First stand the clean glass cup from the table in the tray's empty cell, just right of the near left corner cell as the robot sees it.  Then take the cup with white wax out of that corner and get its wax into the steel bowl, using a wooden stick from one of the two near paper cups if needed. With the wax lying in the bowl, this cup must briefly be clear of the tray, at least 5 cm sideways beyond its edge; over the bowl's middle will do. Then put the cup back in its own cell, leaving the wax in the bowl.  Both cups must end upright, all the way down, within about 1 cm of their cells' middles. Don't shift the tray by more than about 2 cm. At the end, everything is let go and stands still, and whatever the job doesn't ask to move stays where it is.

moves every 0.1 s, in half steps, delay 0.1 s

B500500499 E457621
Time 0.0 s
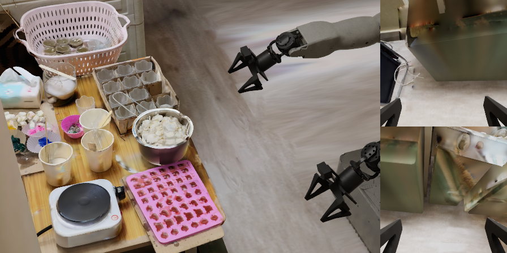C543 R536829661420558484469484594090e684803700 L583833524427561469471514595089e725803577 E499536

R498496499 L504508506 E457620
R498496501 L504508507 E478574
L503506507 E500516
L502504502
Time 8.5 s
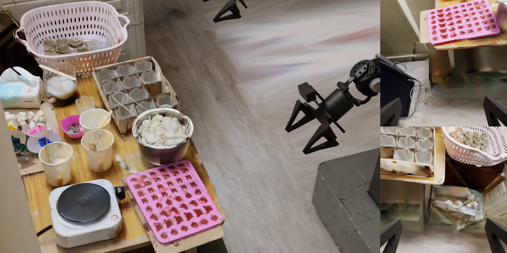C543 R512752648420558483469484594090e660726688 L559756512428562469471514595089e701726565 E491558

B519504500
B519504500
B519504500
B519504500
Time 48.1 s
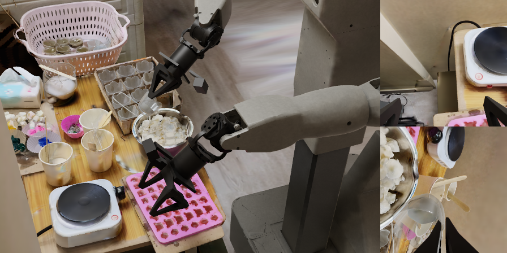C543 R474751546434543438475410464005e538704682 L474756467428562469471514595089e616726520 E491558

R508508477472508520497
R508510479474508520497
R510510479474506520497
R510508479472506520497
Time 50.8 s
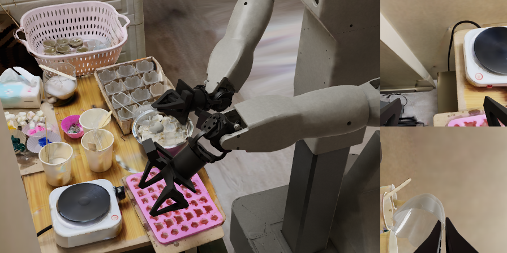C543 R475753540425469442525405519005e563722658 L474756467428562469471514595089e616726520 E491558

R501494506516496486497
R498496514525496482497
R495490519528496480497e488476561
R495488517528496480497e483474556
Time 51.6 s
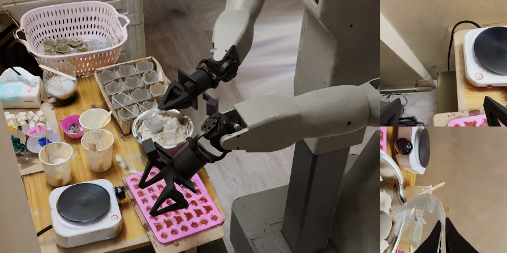C543 R479756543428516433492401485005e557714676 L474756467428562469471514595089e616726520 E491558

R484480524527496482497
R490486527527496482497
R494494534528494480497
R494496534528494480497
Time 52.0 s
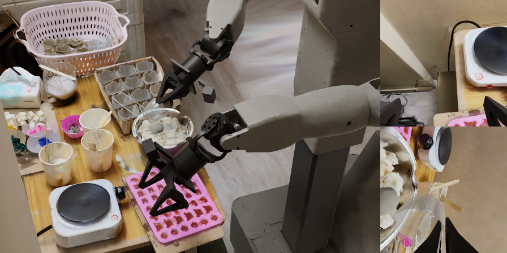C543 R478756548434540436479409465005e550708682 L474756467428562469471514595089e616726520 E491558

R490492535528494480497
R490490535528496480497
R492490533528494480497
R493492531528494480497
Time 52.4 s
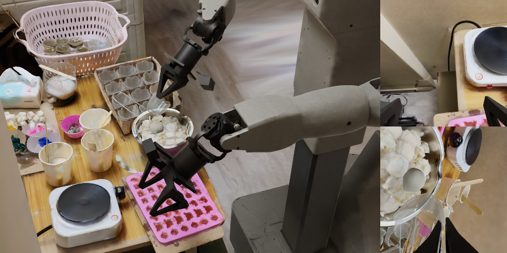C543 R479757555445562444467422447005e542703687 L474756467428562469471514595089e616726520 E491558

R492492533528494480497
R492490533528496480497
R492492533528494480497
R493492531528494480497
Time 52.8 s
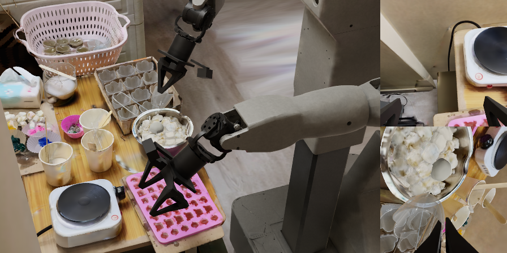C543 R480758562460580456458441431005e535698688 L474756467428562469471514595089e616726520 E491558

R491492531528494480497
R491494531528496480497
R491496529528496480497
R491502529528496478497
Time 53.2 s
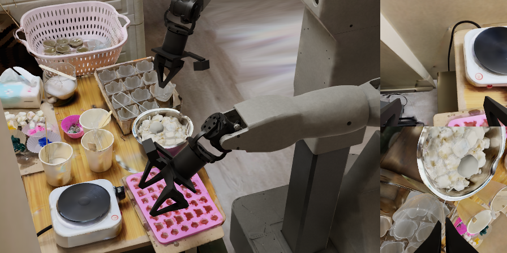C543 R480759569475593473453464420005e528695686 L474756467428562469471514595089e616726520 E491558

R494504525528494478497
R494504521528494480497
R495506517526494480497
R494508513526496478497
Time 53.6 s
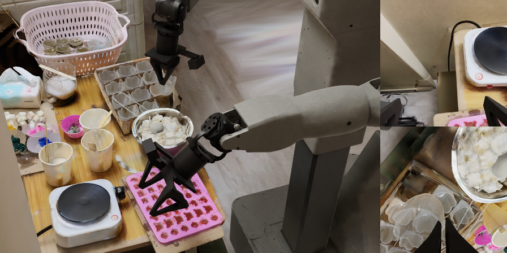C543 R481762575492599491453488413005e522694681 L474756467428562469471514595089e616726520 E491558

R493510505521496485497
R492508497511498494497
R499508496507498495497
R500510502509498493497
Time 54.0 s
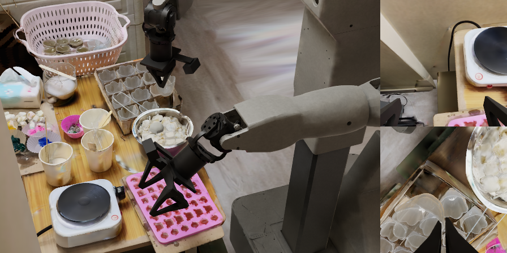C543 R480765576500600500454500411005e519695676 L474756467428562469472514595089e616726520 E491558

R498510502507500497497
R496506499
R498506500
Re490490498
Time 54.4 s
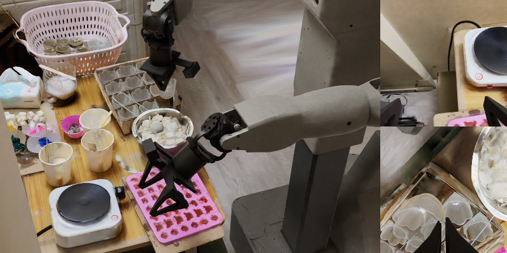C543 R480768576502600503454504411004e519696673 L474756467428562469471514595089e616726520 E491558

Re490488500
R495492503
R489488502
R491490503
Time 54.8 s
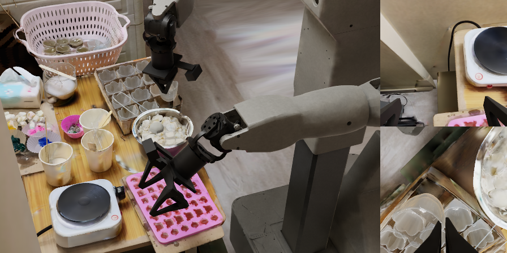C543 R481769575503600504456504410004e518696673 L474756467428562469471514595089e616726520 E491558

R493490503
R495492503
R496494501
R500496502
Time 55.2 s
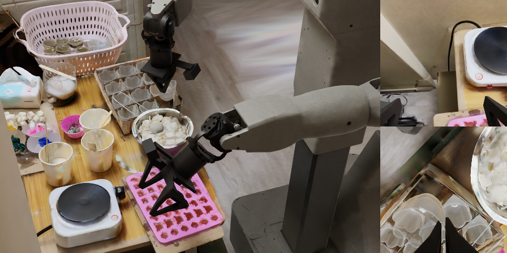C543 R480769575502600503455504411004e518695673 L474756467428562469471514595089e616726520 E491558

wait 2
R502504502
R502510502500498498497
R505524505500496498497
R507536507500494498497
R510544504
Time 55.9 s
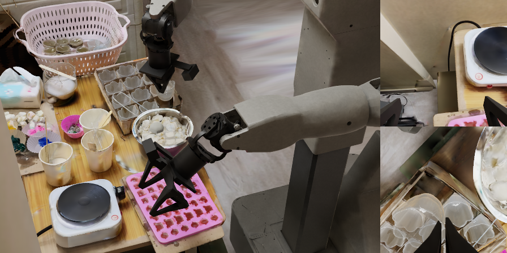C543 R479770576502600504456504411004e518695673 L474756467428562469472514595089e616726520 E491558

R508546501
R509544497
R510544502
R506538503
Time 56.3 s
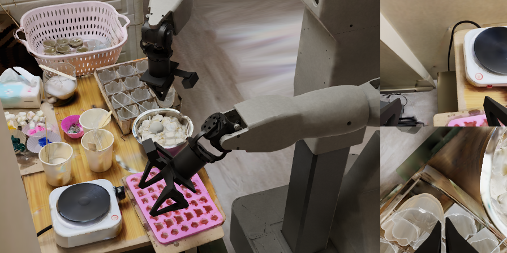C543 R480779576503600503457504410005e519697671 L474756467428562469472514595089e616726520 E491558

R504528501
R504522501
R502520502
R502516502
